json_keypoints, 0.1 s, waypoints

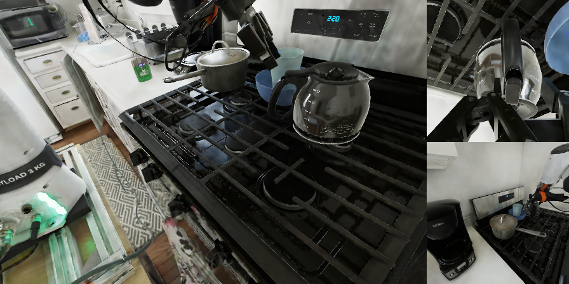R 515 -202 200, 28 -44 -85, 84 53 0, 50. Camera 130 -511 367, 43 66 -62, 78 -62 -13
{"arm": {"points": [481.3, -149.0, 301.9, 485.3, -221.2, 199.8, 544.8, -183.6, 199.8]}}

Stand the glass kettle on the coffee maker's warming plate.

{"arm": {"points": [497.0, -179.1, 257.2, 499.4, -250.9, 154.9, 559.0, -214.8, 154.7]}}
